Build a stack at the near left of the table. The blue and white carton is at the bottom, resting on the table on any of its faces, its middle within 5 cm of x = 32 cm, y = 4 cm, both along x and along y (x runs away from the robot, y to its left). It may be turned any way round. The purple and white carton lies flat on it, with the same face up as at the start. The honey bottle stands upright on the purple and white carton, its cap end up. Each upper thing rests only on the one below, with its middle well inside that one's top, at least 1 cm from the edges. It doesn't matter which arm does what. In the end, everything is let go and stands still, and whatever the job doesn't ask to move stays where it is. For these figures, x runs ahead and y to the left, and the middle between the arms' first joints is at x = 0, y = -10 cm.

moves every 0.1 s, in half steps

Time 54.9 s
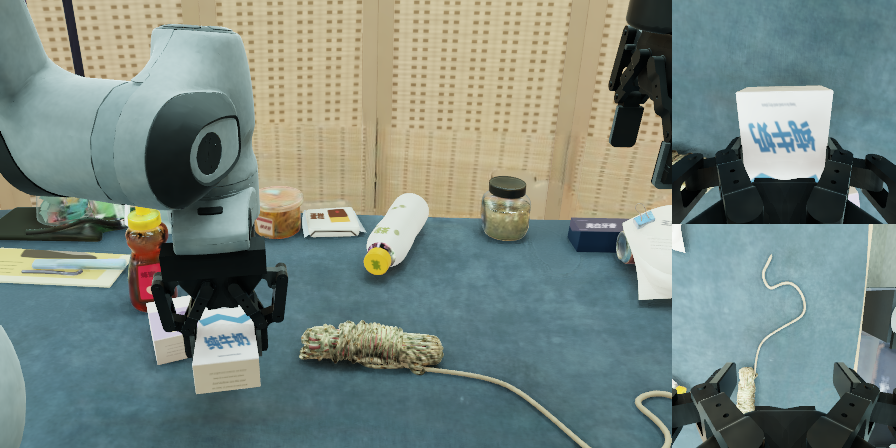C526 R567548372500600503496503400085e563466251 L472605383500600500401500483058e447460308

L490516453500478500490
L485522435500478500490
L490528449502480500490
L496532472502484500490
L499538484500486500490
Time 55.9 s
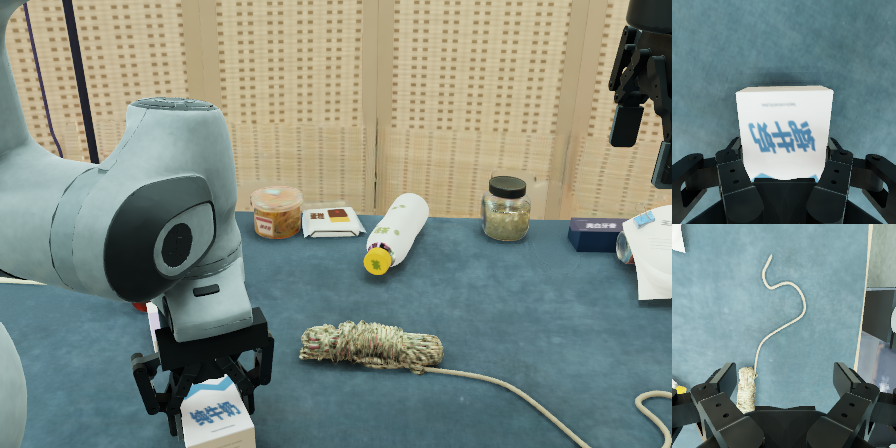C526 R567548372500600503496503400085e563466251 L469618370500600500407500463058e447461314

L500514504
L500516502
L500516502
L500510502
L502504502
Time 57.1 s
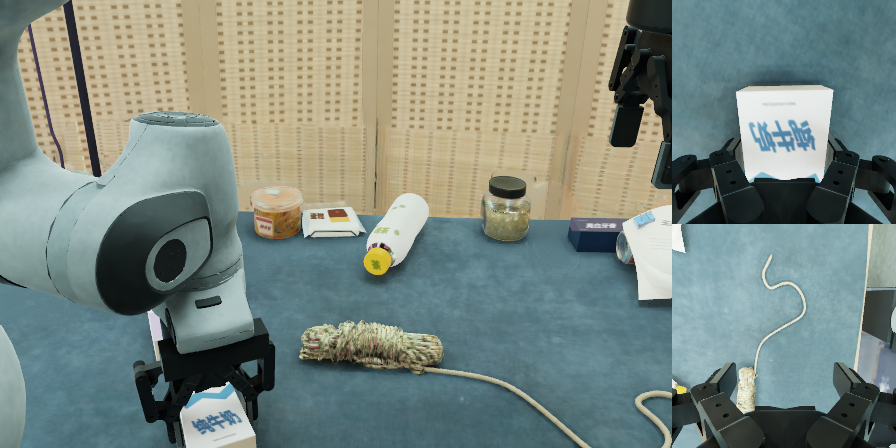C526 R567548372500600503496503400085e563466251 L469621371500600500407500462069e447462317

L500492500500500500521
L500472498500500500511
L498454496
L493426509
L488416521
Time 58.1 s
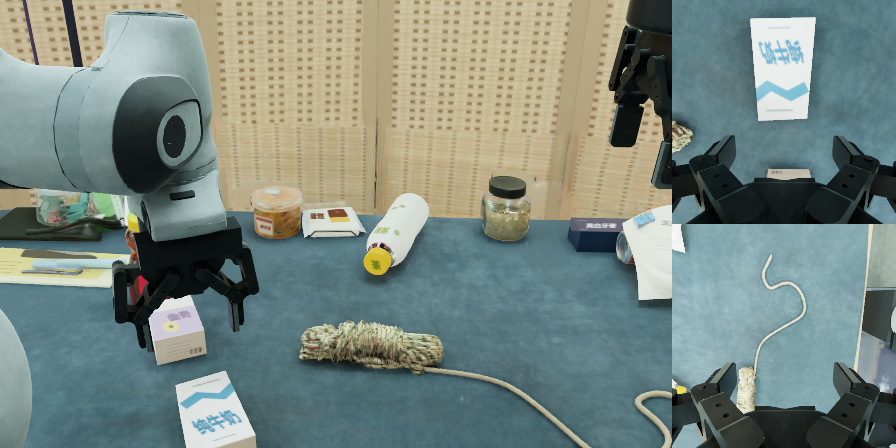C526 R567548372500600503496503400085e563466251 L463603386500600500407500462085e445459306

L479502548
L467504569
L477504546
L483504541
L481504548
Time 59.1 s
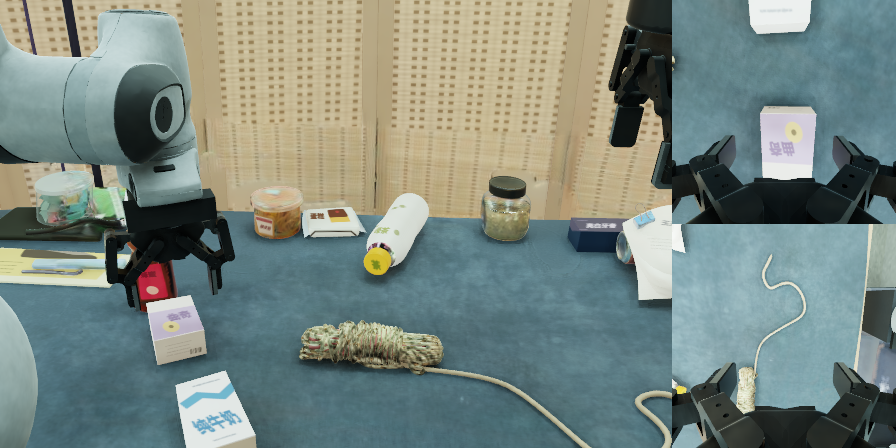C526 R567548372500600503496503400085e563466251 L452606408500600500407500462085e442464323

L492516521
L495510514
L493508513
L493510511
L495510510
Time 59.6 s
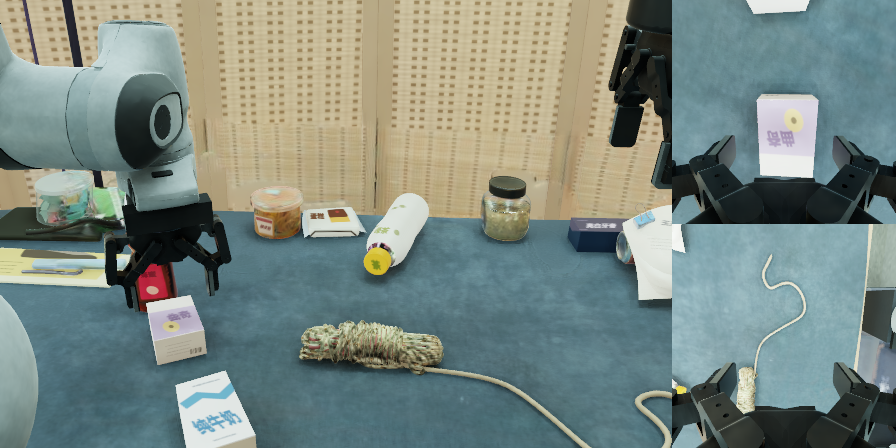C526 R567548372500600503496503400085e563466251 L451609412500600500407500462085e441466328

L495508512
L497506510
L496504504
hold
hold
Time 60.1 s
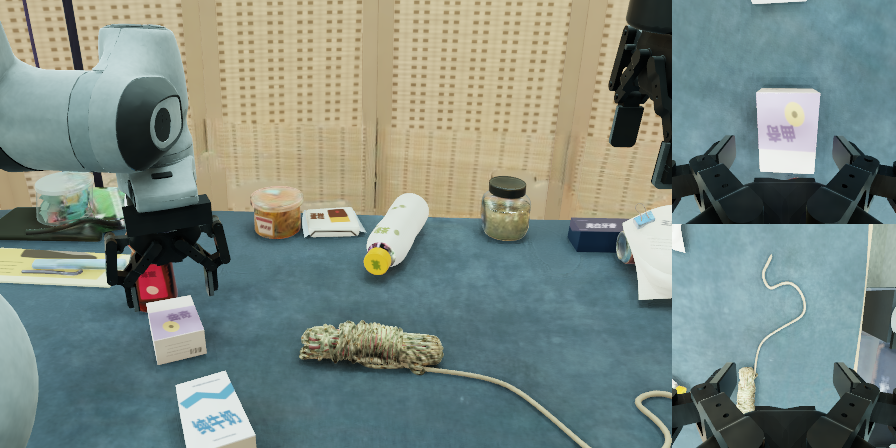C526 R567548372500600503496503400085e563466251 L450610413500600500407500462085e441467330

hold
L498518496
L496534496
L496546496
L498540500
L500528502
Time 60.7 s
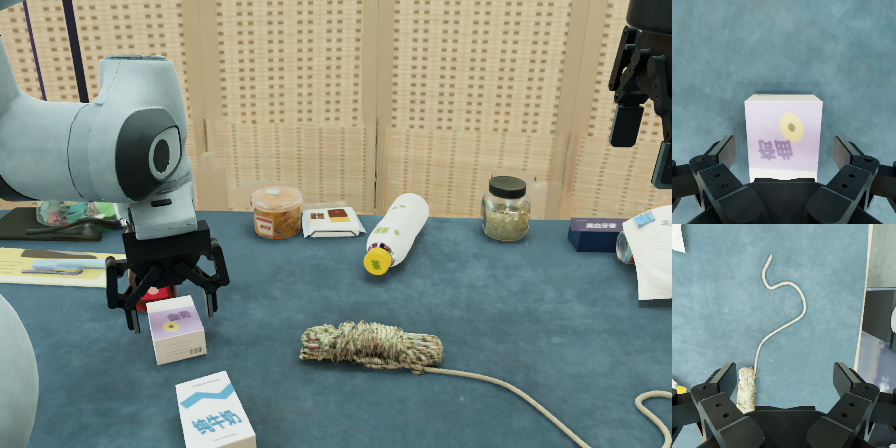C526 R567548372500600503496503400085e563466251 L449618412500600500407500463085e441470335

L500524502
L500520502500500500460
L500516502500500500460
L500506502500500500460
L500502502500500500460
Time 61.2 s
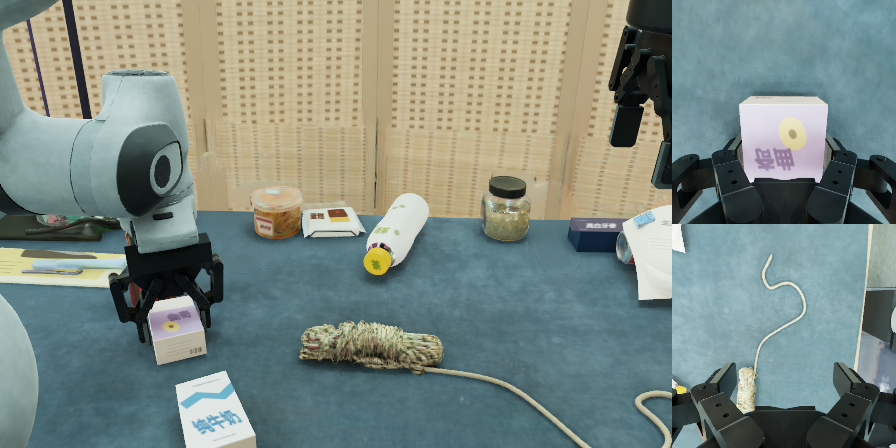C526 R567548372500600503496503400085e563466251 L449621413500600500407500463062e440472338

L500500502500500500460
L500502502500500500460
L500484502500500500460
L500468502500500500460
L502444498
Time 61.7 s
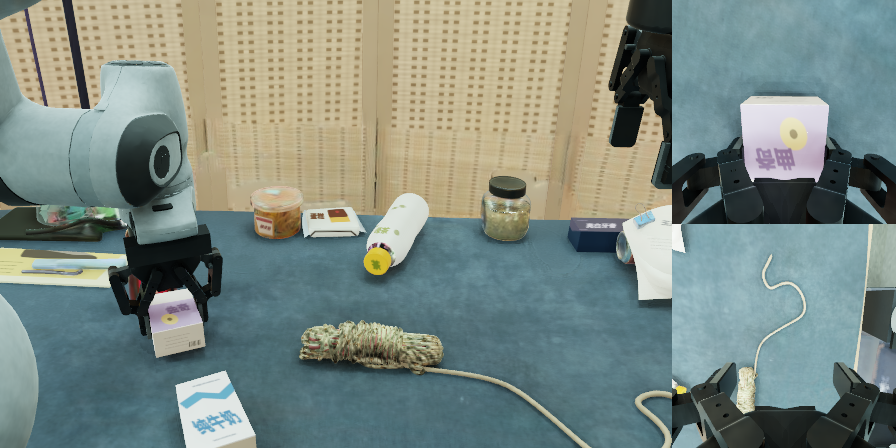C526 R567548372500600503496503400085e563466251 L449619413500600500407500463056e440471336

L502434496
L502442496
L500452496
L502476496
L502492496
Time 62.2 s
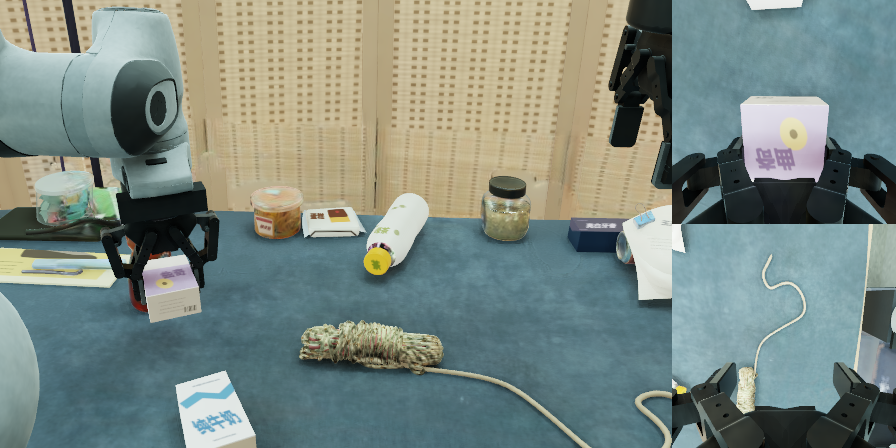C526 R567548372500600503496503400085e563466251 L449605413500600500407500463056e441465326

hold
hold
hold
hold
L514496475
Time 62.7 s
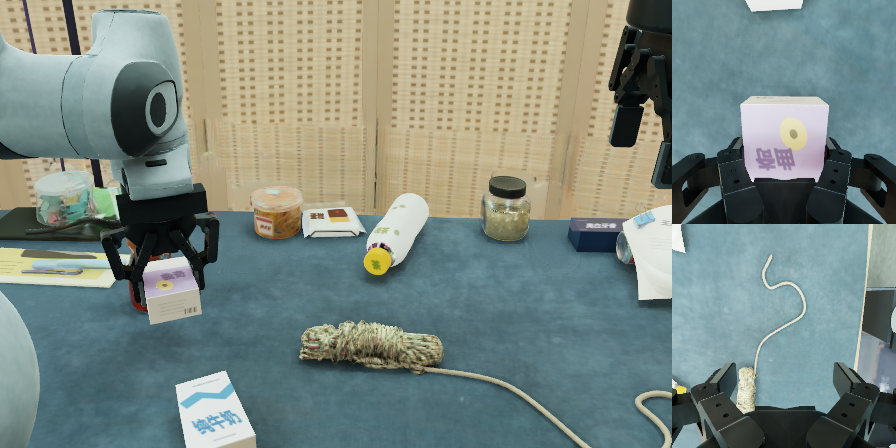C526 R567548372500600503496503400085e563466251 L450606412500600500407500463056e441465326

L526494446
L526492446
L522492448
L522494448
L529494436
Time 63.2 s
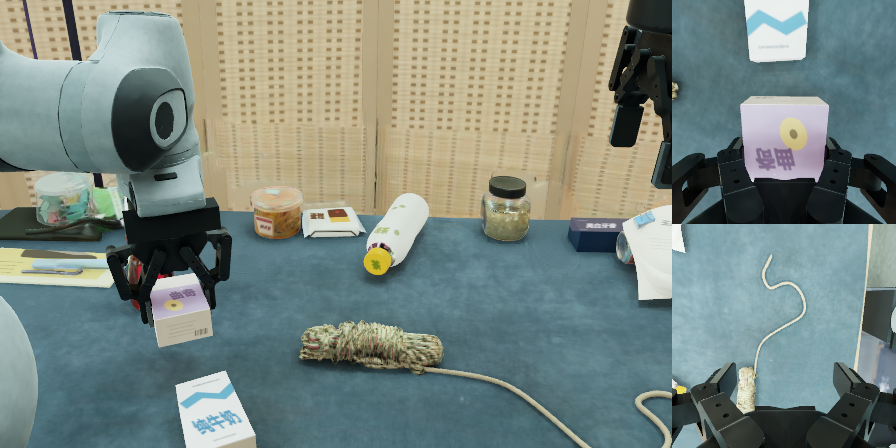C526 R567548372500600503496503400085e563466251 L456605398500600499407500463056e443462316

L533490433
L529490438
L528494440
L529494438
L529496436
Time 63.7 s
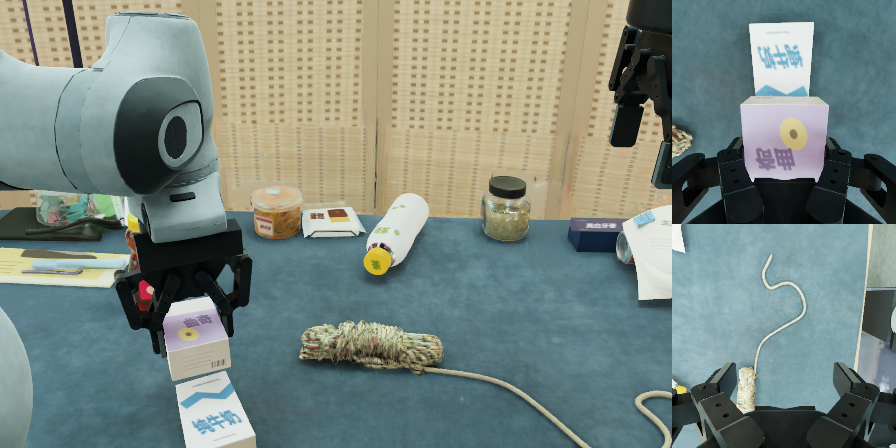C526 R567548372500600503496503400085e563466251 L464603382500600499407500463056e445459304

L528496440
L522508450
L517518463
L514522471
L512518477
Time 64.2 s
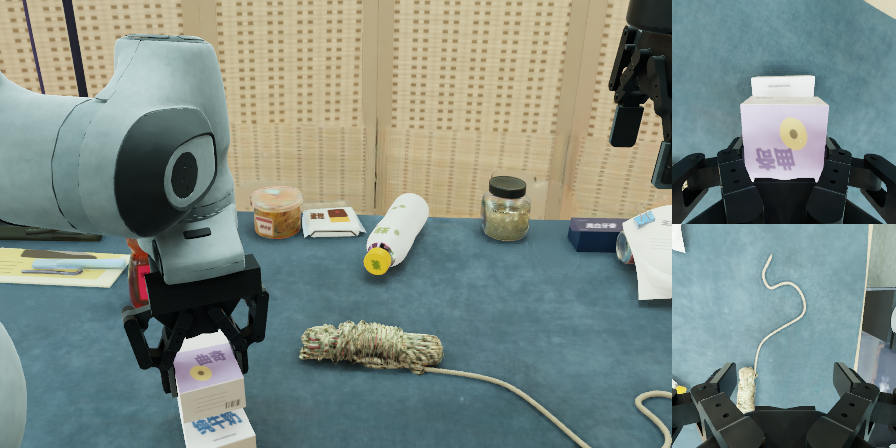C526 R567548372500600503496503400085e563466251 L468606372500600500407500463056e446458298

L507516489
L504518496
L502518500
L500516500
L500514500
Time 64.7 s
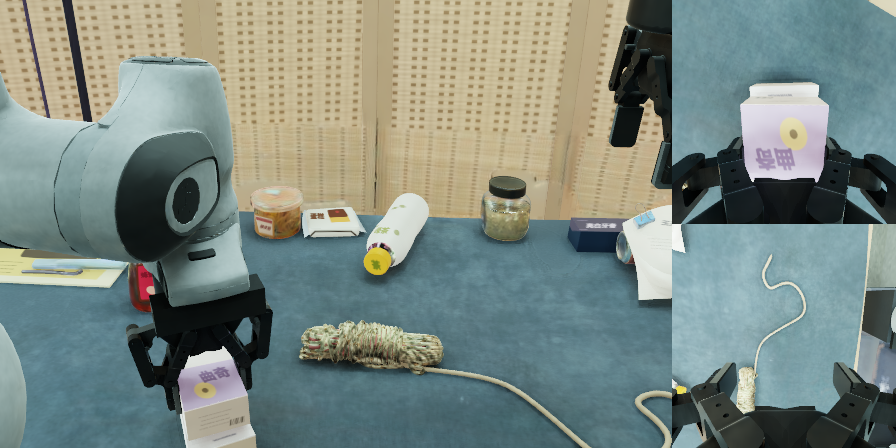C526 R567548372500600503496503400085e563466251 L469610370500600500407500463056e447459302

L500516500
L502514500
L502506502
hold
hold
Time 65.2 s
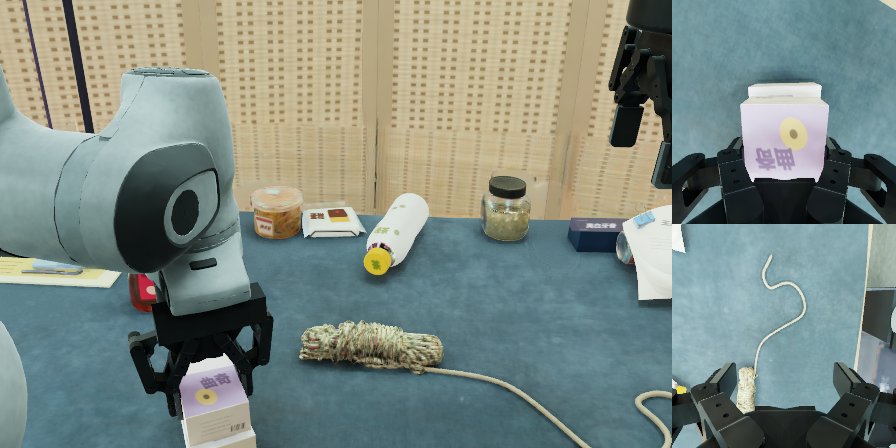C526 R567548372500600503496503400085e563466251 L469612370500600500407500463056e447459305

hold
hold
L500500500500500500529
L500498500500500500529
L500494500500500500529
L500492498500500500521
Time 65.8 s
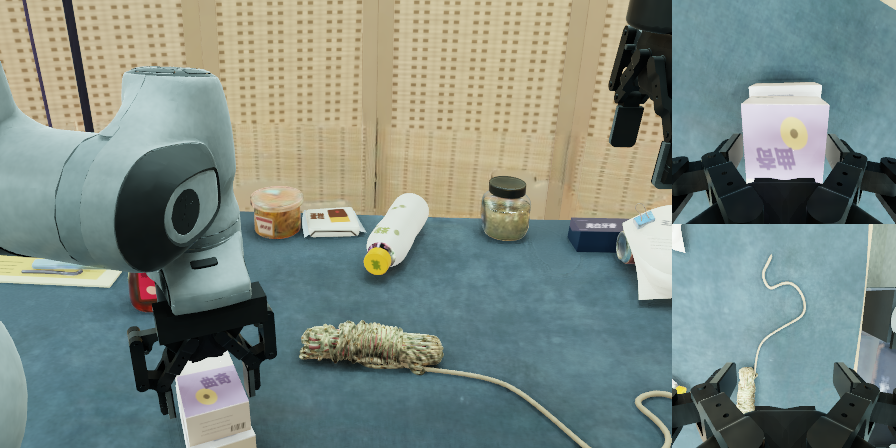C526 R567548372500600503496503400085e563466251 L469611371500600500407500463077e447459303

L500470498500500500512
L500450498
L489424517
L479414536
L472434554
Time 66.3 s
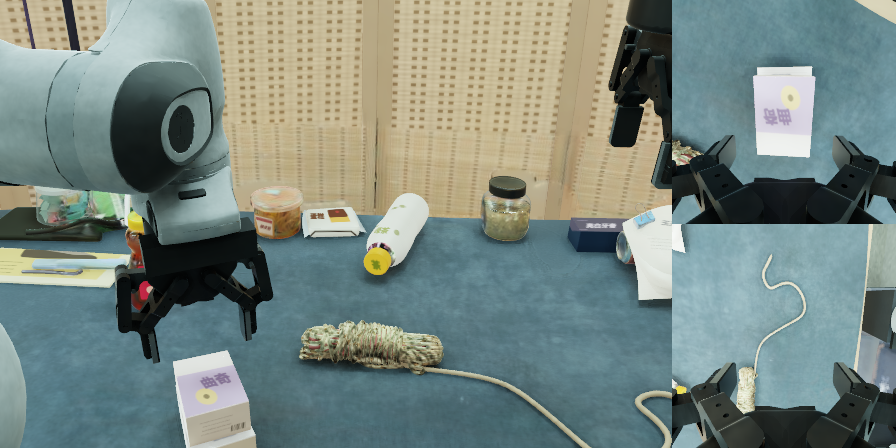C526 R567548372500600503496503400085e563466251 L467596376500600501407500462085e445458290

L472458556
L472474556
L481480540
L479478540
L477480546
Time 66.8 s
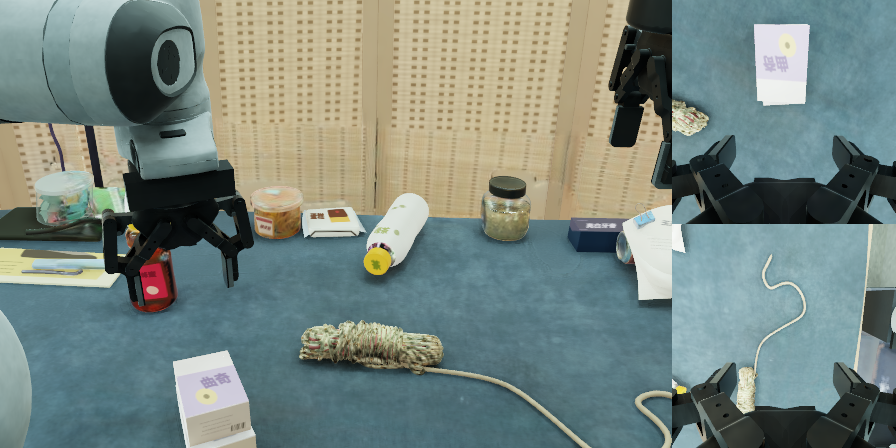C526 R567548372500600503496503400085e563466251 L461589388500600500407500462085e444458294

L467476563
L477482546
L483482541
L477480548
L467474565
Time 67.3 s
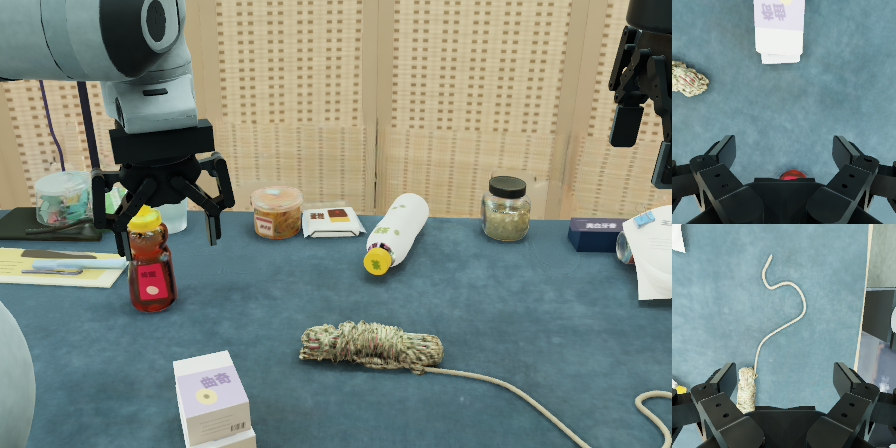C526 R567548372500600503496503400085e563466251 L455584400500600501407500462085e443458300

L475484544
L483488541
L477486548
L467482567
L475490548
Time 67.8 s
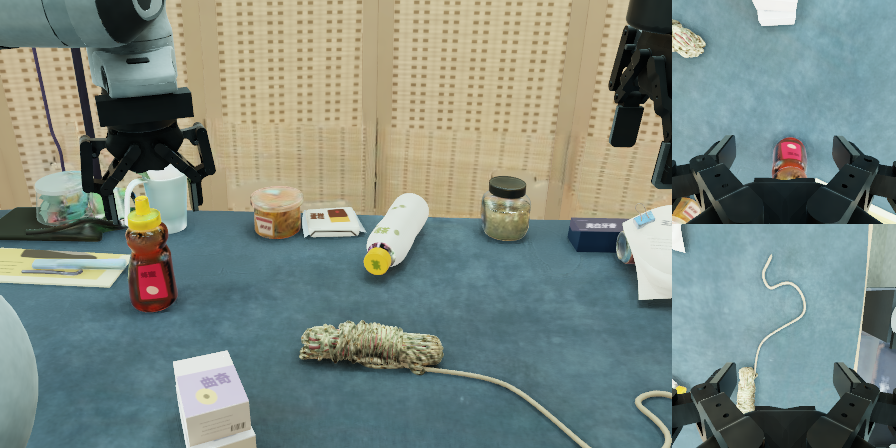C526 R567548372500600503496503400085e563466251 L447580416500600500407500462085e441460311

L481496544
L476500550
L467500563
L475502548
L487502535
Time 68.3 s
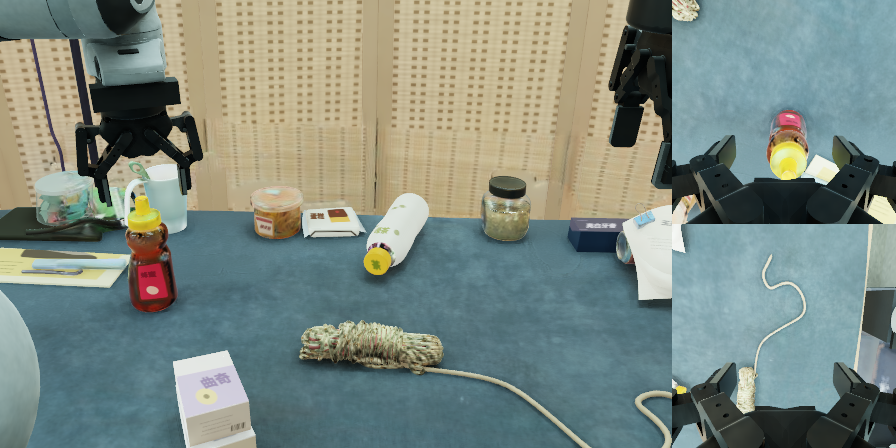C526 R567548372500600503496503400085e563466251 L442580428500600500407500462085e440463322

L488504527
L484506527
L488506523
L493502519
L493500515
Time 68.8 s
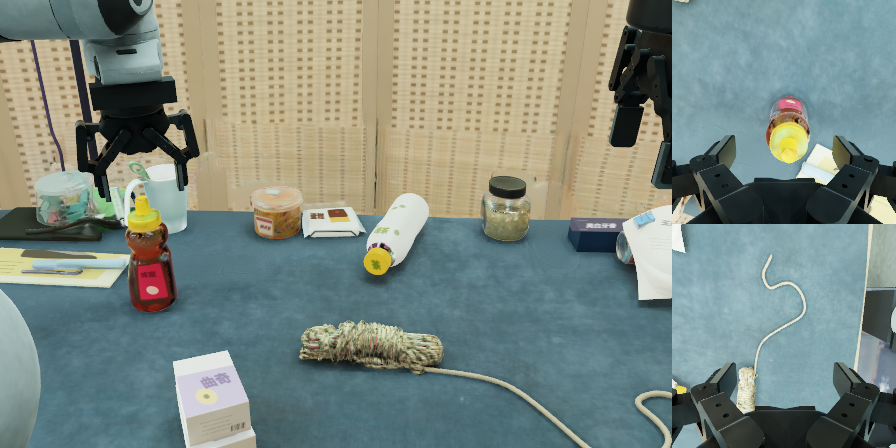C526 R567548372500600503496503400085e563466251 L439581434500600500407500462085e439466327

L493502513
L491502513
L493502513
L493502511
L496500506
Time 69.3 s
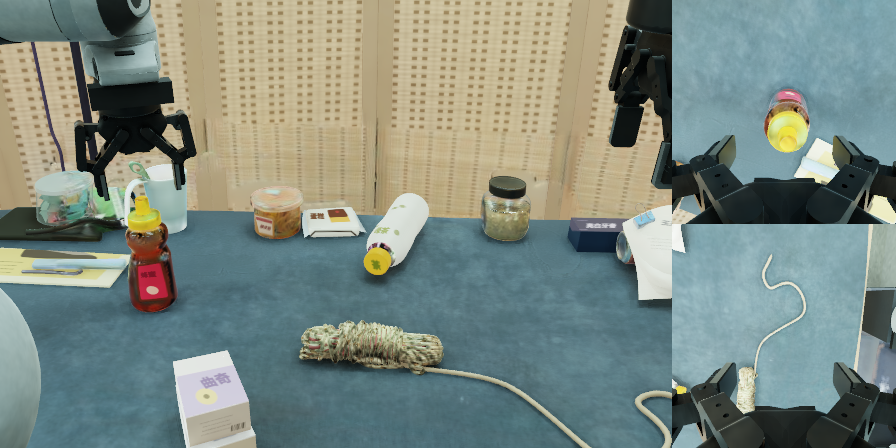C526 R567548372500600503496503400085e563466251 L438582437500600500407500462085e438467330

hold
hold
hold
L498522498
L494544496
L494562498
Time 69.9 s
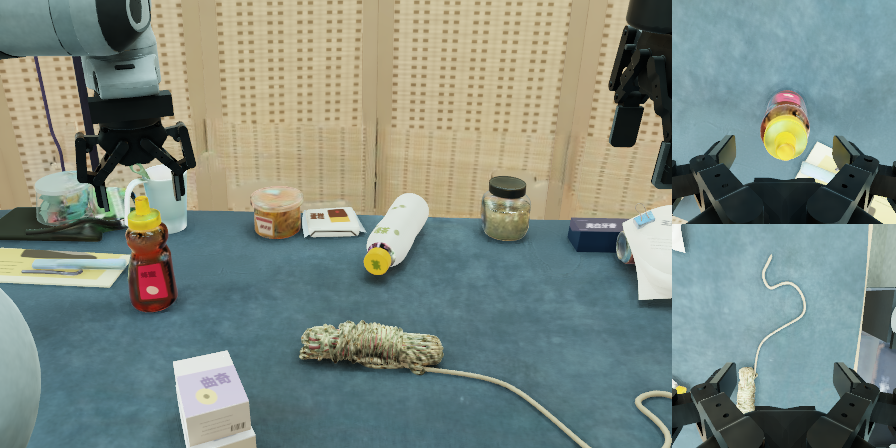C526 R567548372500600503496503400085e563466251 L437586436500600499407500463085e438468331

L498558500
L500540502
L500532500
L500524500500500500460
L500520500500500500460
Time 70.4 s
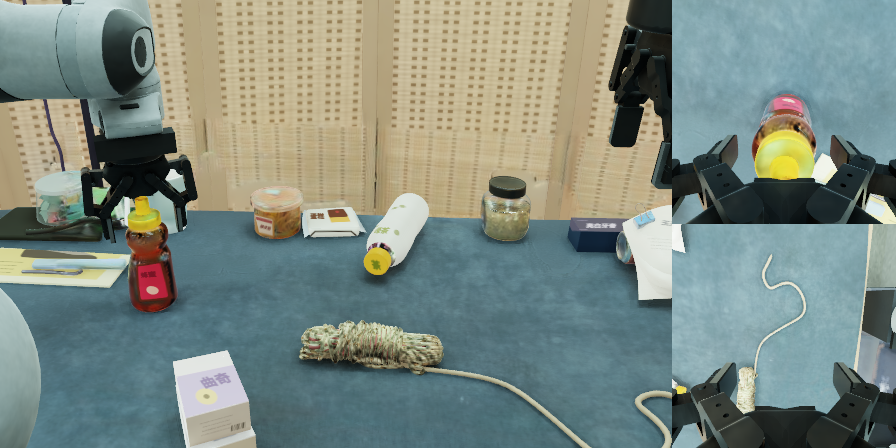C526 R567548372500600503496503400085e563466251 L437598436500600499407500463076e438471337

L500508502500500500460
L498500502502500502460
L498498502502500502460
L500500500500498500460
L500500500500498500460
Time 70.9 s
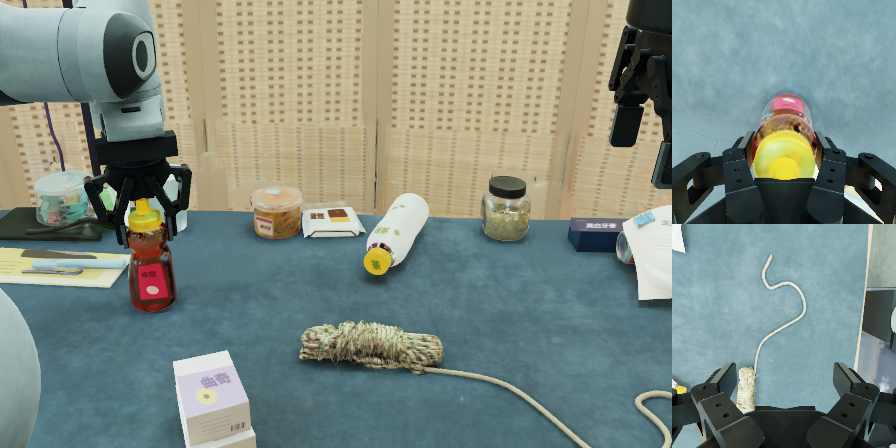C526 R567548372500600503496503400085e563466251 L437598437500600499407500463049e438472337

L500500500500500500460
L500484500500500500460
L500468500
L500442500
L500426500
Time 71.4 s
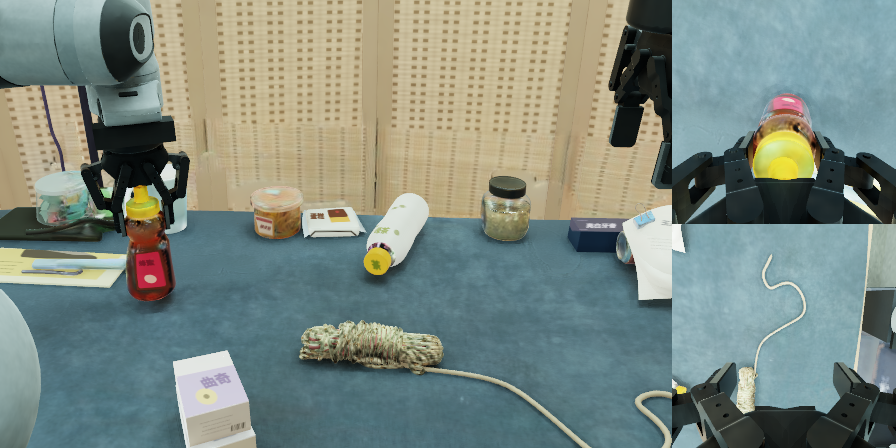C526 R567548372500600503496503400085e563466251 L437592437500600500407499462048e438470335

L502432500
L502446500
L502472500
L502486500
L502496500
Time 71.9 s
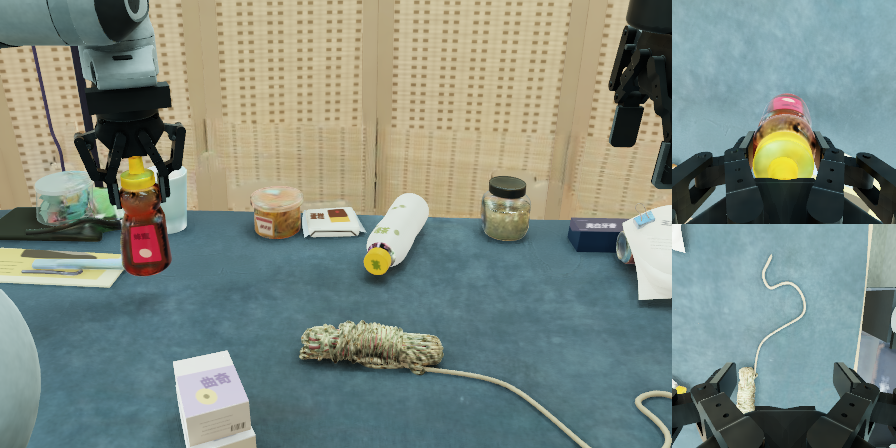C526 R567548372500600503496503400085e563466251 L437584436500600499407499462048e438467330

L502496500
L502494502
L502494502
L502496500
hold
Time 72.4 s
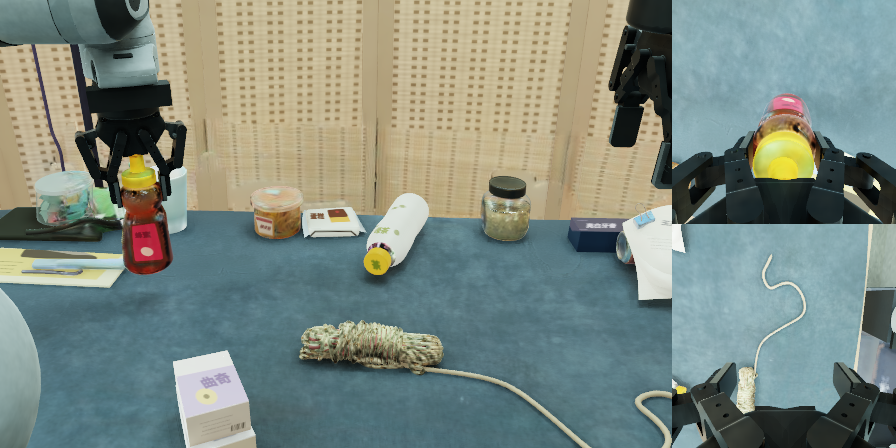C526 R567548372500600503496503400085e563466251 L437583437500600499407500462048e438467329

hold
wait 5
L512486475
L525474452
L526470444
L524474448
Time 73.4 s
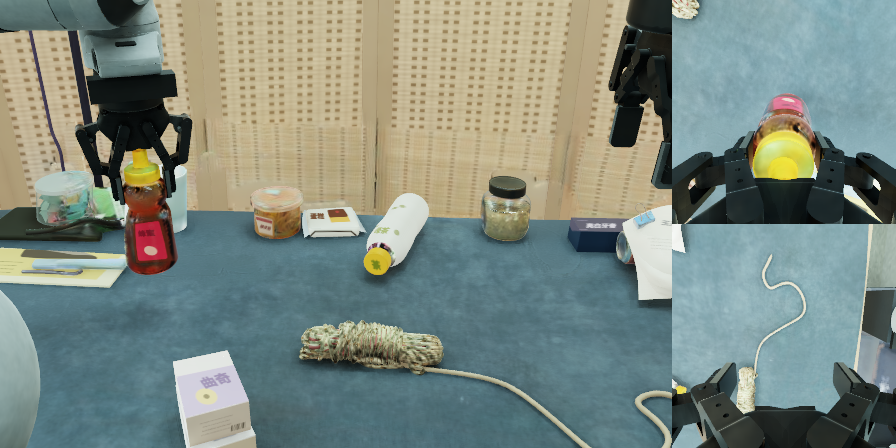C526 R567548372500600503496503400085e563466251 L441578428500600499407500463048e440463321

L524480450
L530474440
L521478460
L517482461
L523488456
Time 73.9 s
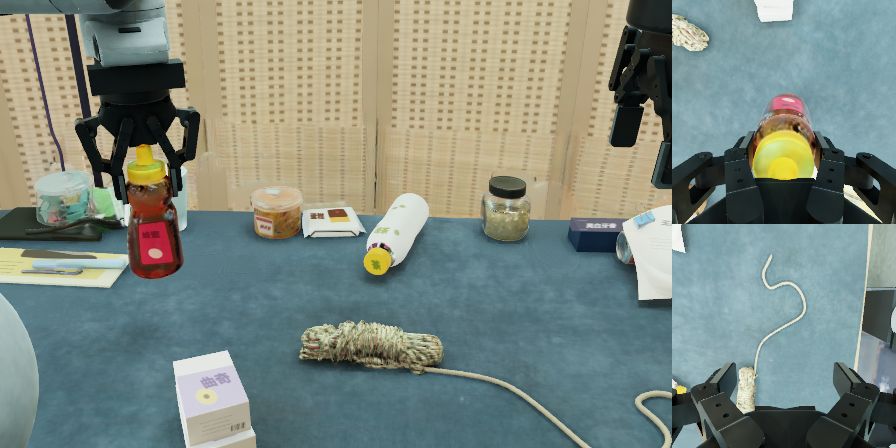C526 R567548372500600503496503400085e563466251 L447573416500600499407500463048e441460309

L533482435
L523482456
L517490461
L523498454
L535494433
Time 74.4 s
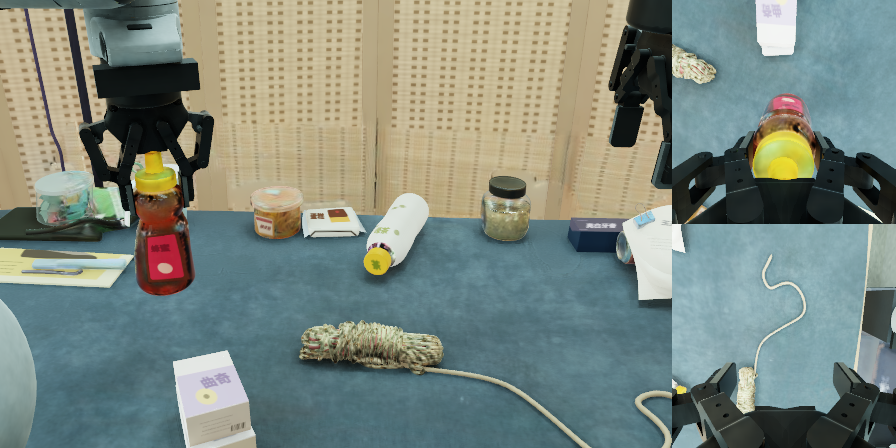C526 R567548372500600503496503400085e563466251 L454570402500600499407500463048e442458296

L525490454
L519496460
L523502454
L535502433
L525496454
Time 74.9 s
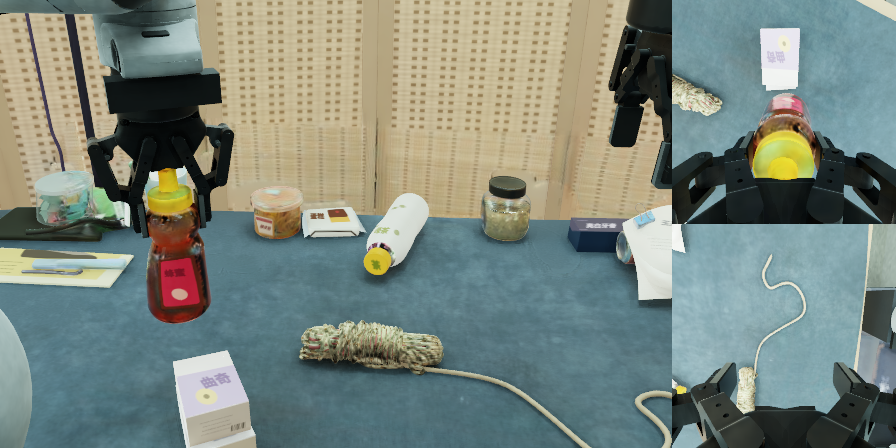C526 R567548372500600503496503400085e563466251 L460570389500600499407500463048e443459281

L519498460
L523502454
L535502433
L525496456
L516508471
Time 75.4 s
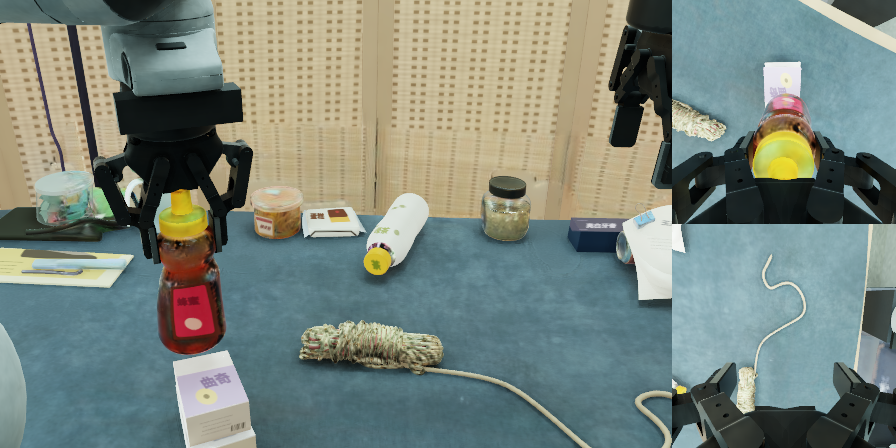C526 R567548372500600503496503400085e563466251 L466570377500600500407500463048e442461269

L514520475
L520524466
L518514473
L509504489
L504510498
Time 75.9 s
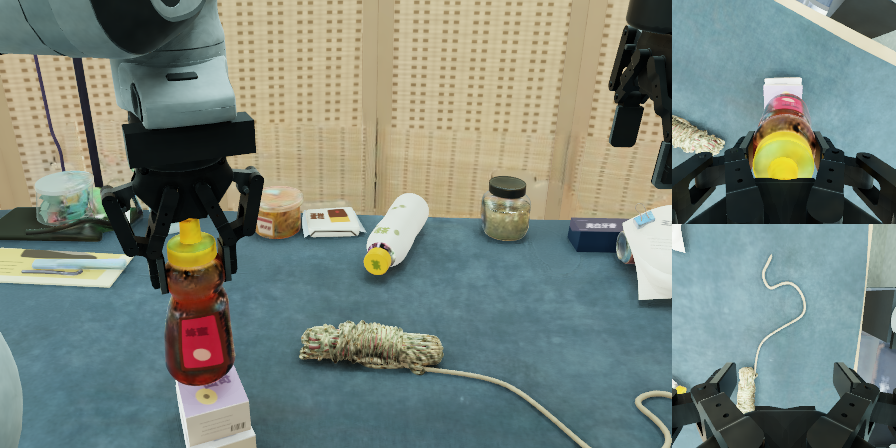C526 R567548372500600503496503400085e563466251 L469574371500600499407500463048e441462266

L502516502
L504520502
L506516504
L506512504
L504514502
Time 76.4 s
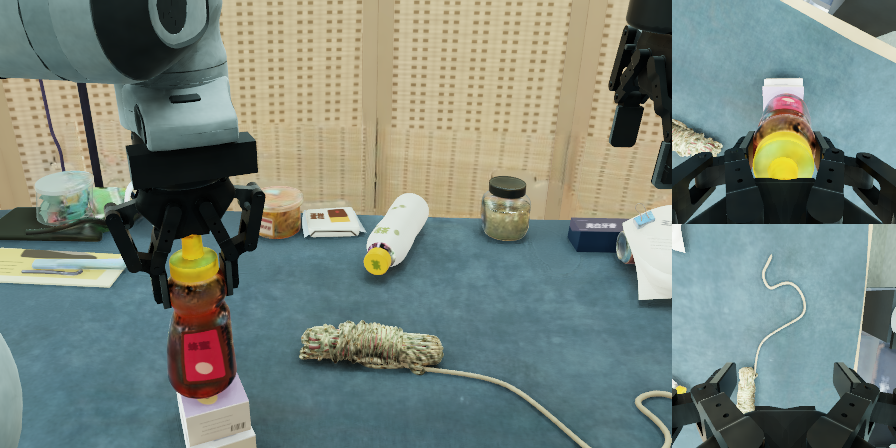C526 R567548372500600503496503400085e563466251 L469578370500600499407500463048e441461268

L504516500
L504510502
L504502504
L504500504
L502500504
L502500504
L504500504
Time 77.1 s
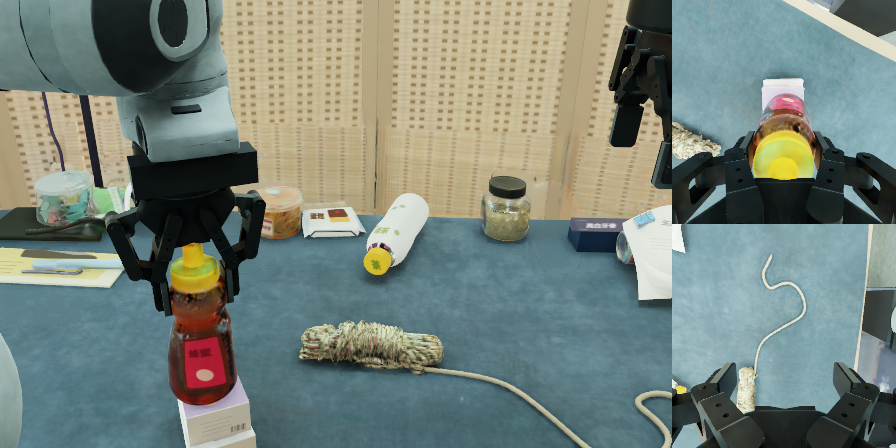C526 R567548372500600503496503400085e563466251 L469580370500600500407500463048e442461269

L502500502
hold
hold
hold
L500498500500500500537
L500496500500500500537
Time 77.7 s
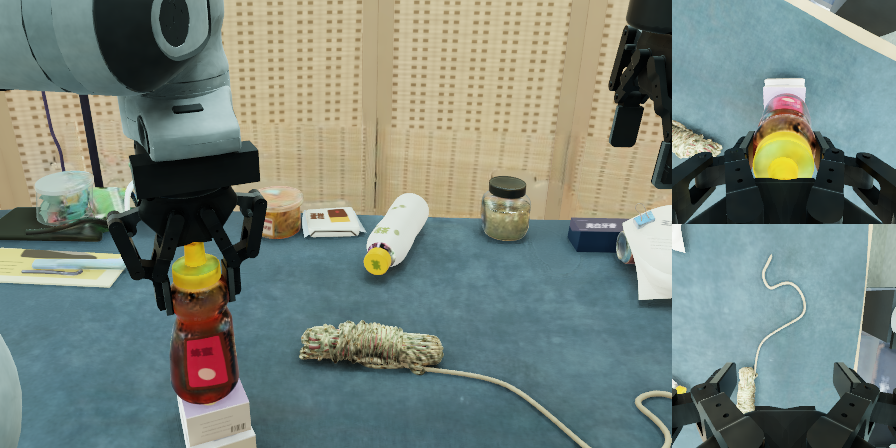C526 R567548372500600503496503400085e563466251 L469580370500600500407500462048e441461270

L500494500500500500537
L500494498500500500530
L498476496500500500520
L498456496500500500511
L498428496
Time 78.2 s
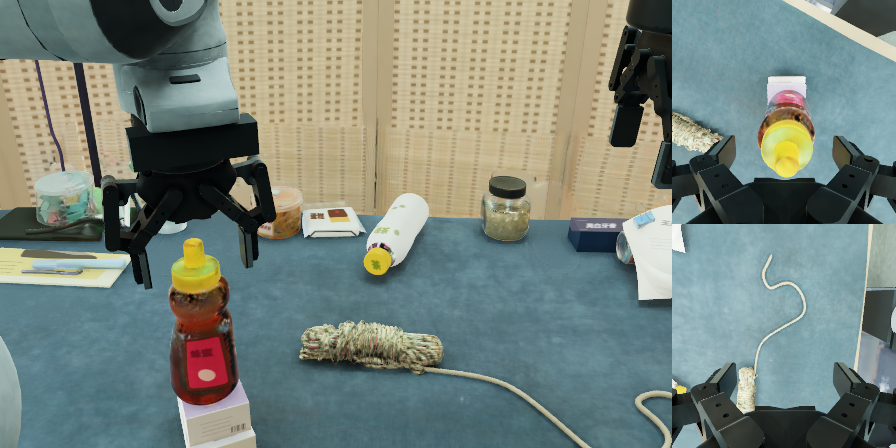C526 R567548372500600503496503400085e563466251 L470572371501600501407501462085e440462265

L498420494
L498426496
L496436496
L498470496
L498492496
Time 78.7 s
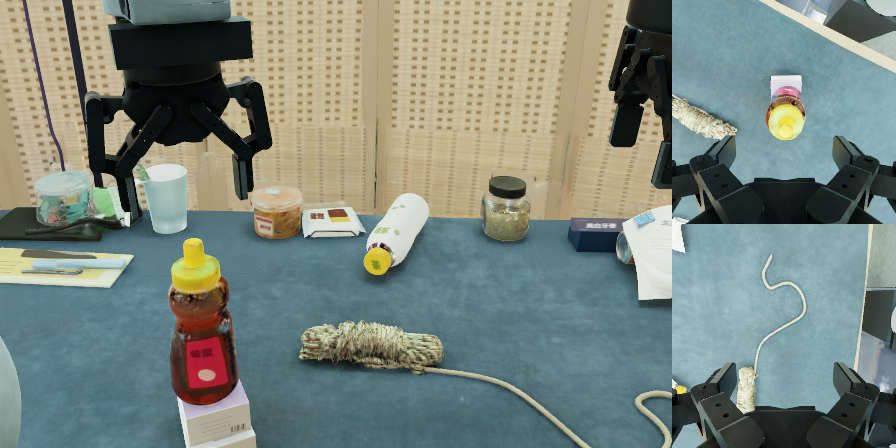C526 R567548372500600503496503400085e563466251 L470557371501600500407501463085e439465258

L498508496
L498506500
hold
L498504498
hold
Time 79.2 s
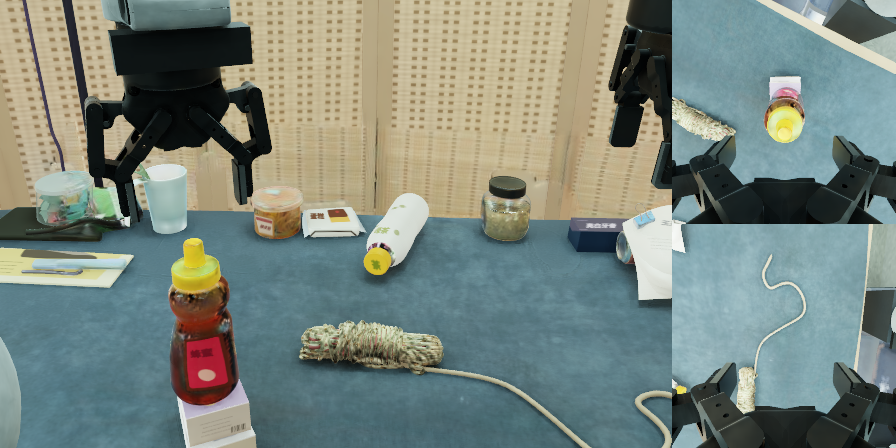C526 R567548372500600503496503400085e563466251 L470558370500600500407500463085e439465258

hold
hold
hold
hold
hold
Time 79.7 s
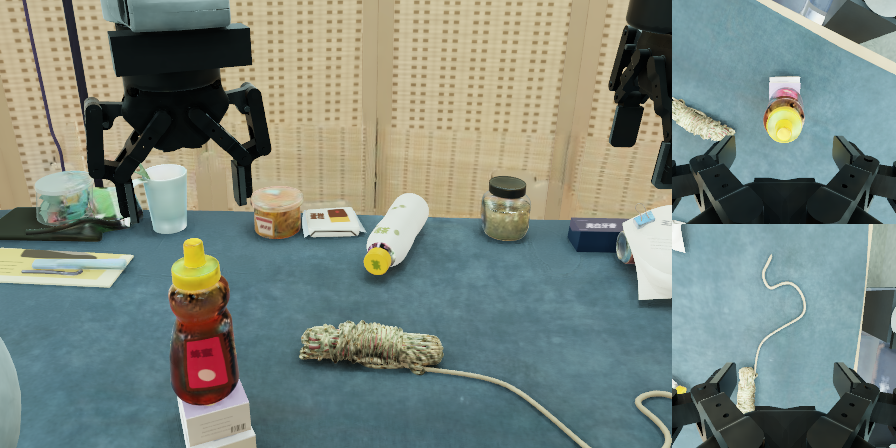C526 R567548372500600503496503400085e563466251 L469558370500600500407500462085e439465258

hold
hold
hold
hold
hold
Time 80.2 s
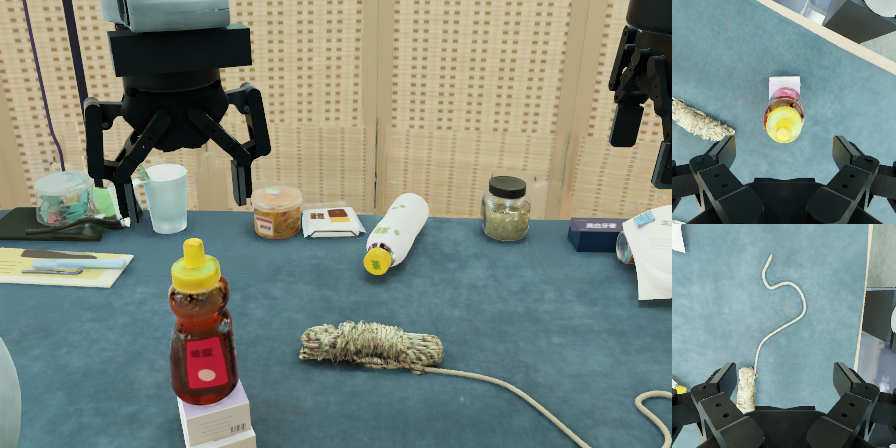C526 R567548372500600503496503400085e563466251 L469558370500600500407500462085e439465258

hold
hold
hold
hold
hold
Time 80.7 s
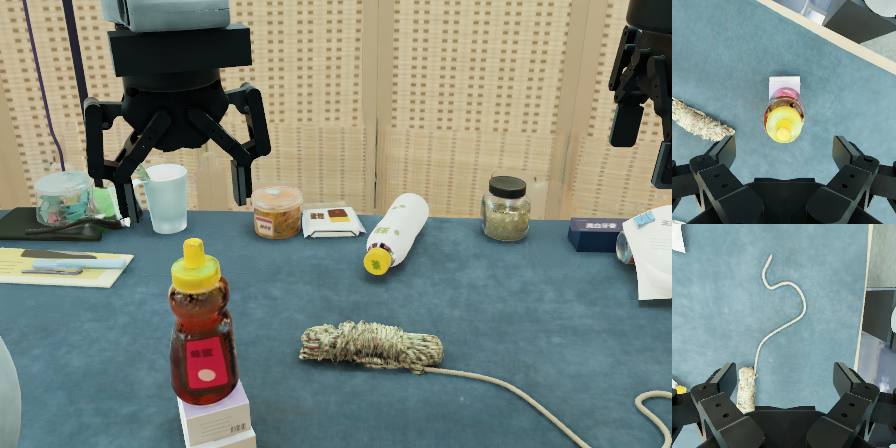C526 R567548372500600503496503400085e563466251 L469558370500600500407500462085e439465258

done
